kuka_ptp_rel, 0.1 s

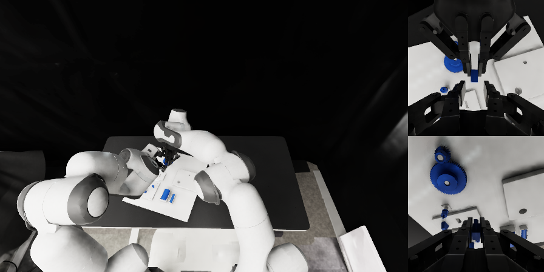R joints 23 49 6 -74 22 110 10, 575 148 90, -37 28 -88, -61 -79 0, 11. L joints 39 16 -49 -143 -47 176 33, 540 175 113, 37 -29 -88, -61 -79 1, 28. Camera -62 -61 1132, 62 0 -79, -3 -100 -2

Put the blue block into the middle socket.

R: GRIP(0.1)
L: PTP_REL {A1 -0.44, A2 0.53, A3 0.29, A4 0.16, A5 0.16, A6 0.45, A7 -0.08}
L: GRIP(27.9)
